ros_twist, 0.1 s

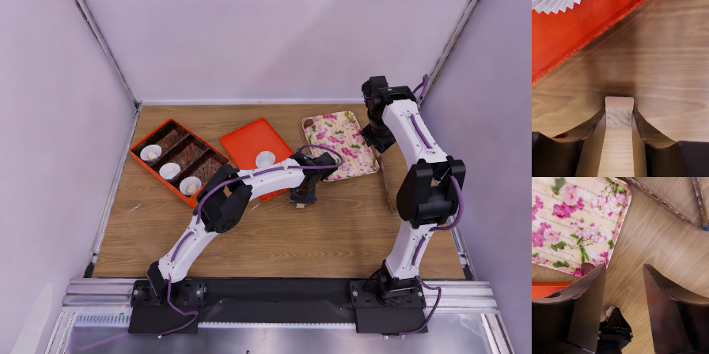R 392 -300 184, 26 -39 -89, -84 -55 0, 40. L 293 -81 18, 33 0 -94, -4 -100 -1, 26. Camera -192 11 952, 53 2 -85, 1 -100 -2

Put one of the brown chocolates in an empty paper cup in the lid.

right_twist: {linear: {x: 0.024, y: 0.131, z: -0.076}, angular: {x: 0.11, y: 0.04, z: 0.00}}
right_gripper: {position: 0.054}
left_twist: {linear: {x: 0.017, y: 0.024, z: 0.211}, angular: {x: -0.02, y: -0.03, z: -0.18}}
left_gripper: {position: 0.019}
